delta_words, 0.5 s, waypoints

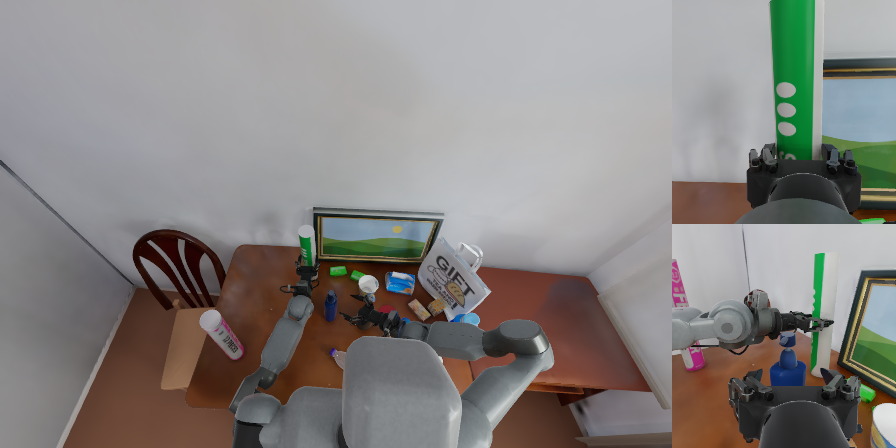R 72 1159 505, -79 32 52, 55 0 84, 89. L -94 1165 751, 4 12 99, 100 0 -4, 67. Camera 1366, 2 78 63, 100 -3 0

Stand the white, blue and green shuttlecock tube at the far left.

R left 21 down 7 away 9 tipaway 0 close 2 L right 1 tipaway 0 close 12
